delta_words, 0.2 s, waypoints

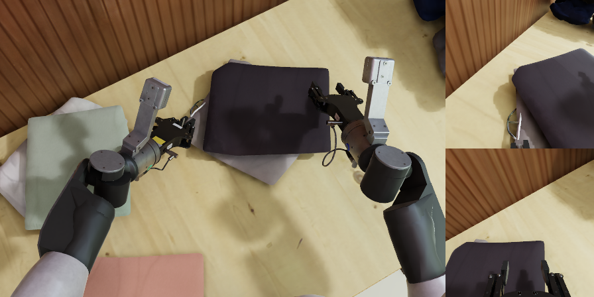R 205 973 484, -22 52 83, 95 30 7, 47. L -74 1061 452, 47 60 65, 85 -11 -52, 10. Camera 1092, 0 94 35, 100 0 0

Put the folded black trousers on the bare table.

R left 4 down 2 near 2 tipaway 0 close 1 L left 10 up 2 away 3 tipaway 1 tipleft 1 close 10
